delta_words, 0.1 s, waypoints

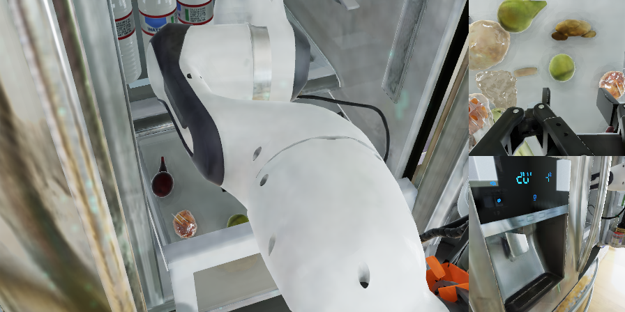R 14 667 560, -1 99 -11, -96 -4 -29, 54. Camera 812, 1 74 68, 100 -1 0

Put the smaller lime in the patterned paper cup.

R down 50 near 10 tipaway 0 close 1
